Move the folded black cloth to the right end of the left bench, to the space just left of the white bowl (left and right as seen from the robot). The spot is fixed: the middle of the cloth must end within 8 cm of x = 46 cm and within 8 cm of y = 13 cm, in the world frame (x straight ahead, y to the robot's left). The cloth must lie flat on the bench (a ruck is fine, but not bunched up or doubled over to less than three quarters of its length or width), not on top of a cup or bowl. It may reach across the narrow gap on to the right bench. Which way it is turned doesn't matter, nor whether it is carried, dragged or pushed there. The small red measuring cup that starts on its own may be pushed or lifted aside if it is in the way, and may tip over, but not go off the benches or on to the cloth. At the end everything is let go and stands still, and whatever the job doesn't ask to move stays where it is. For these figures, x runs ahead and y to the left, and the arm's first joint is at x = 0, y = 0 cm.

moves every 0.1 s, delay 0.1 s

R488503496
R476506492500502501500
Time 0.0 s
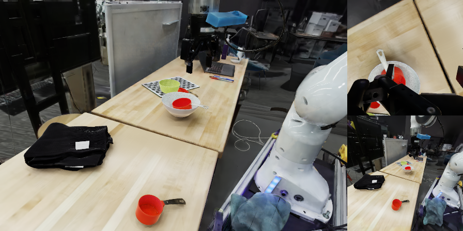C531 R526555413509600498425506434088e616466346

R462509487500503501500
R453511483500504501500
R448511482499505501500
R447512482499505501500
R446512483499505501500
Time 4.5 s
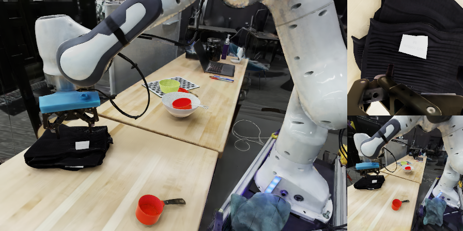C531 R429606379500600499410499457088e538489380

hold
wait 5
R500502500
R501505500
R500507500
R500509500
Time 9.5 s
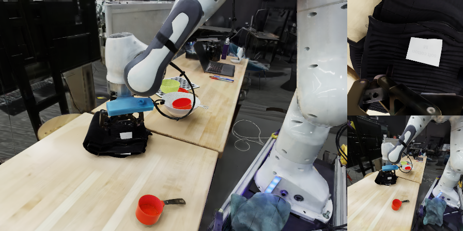C531 R464616399498600502409499459088e555476383

R559502513498499498500
R563502514498498498500
R555502510498498498500
R549502508
R543502505
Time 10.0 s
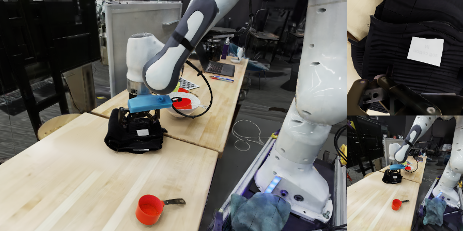C531 R478616406499600502409500459088e562472382

R534486502
R527471500
R521448498
R517429497
R514414495
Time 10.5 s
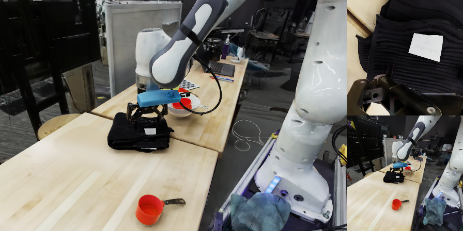C531 R484610408500600501409500459088e568468378

R512408495
R511431495
R510457495
R509481494
R508495494497498499500
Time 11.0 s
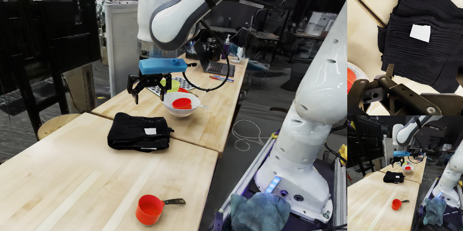C531 R486586408499600503409500459088e583463367

R506500495
R505500498
R503499499
R502498500
R501497500
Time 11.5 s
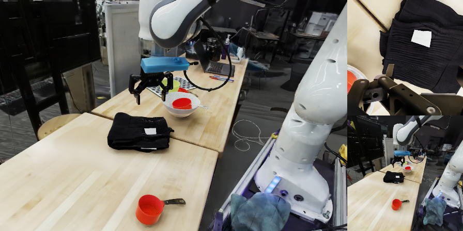C531 R487586407500600500410500457088e584462367

R501497500
R501498500
hold
hold
hold
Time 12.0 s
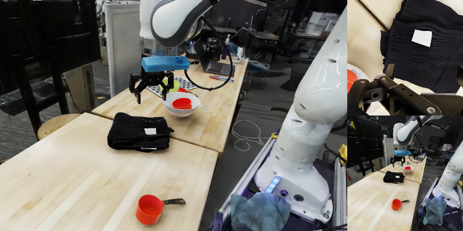C531 R487585407500600500410500457088e585462366

hold
hold
hold
hold
hold
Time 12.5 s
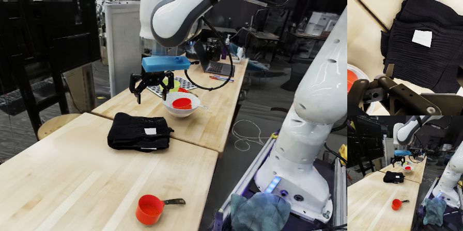C531 R488585407500600500410500457088e585462366

hold
hold
hold
hold
hold
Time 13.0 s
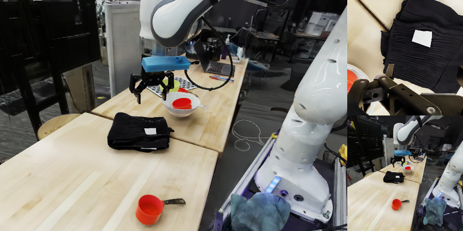C531 R488585407500600500410500457088e585462366

hold
hold
hold
hold
hold
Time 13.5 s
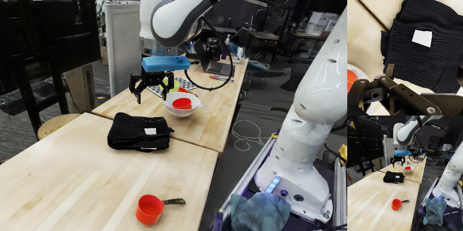C531 R488585407500600500410500457088e585462366

done
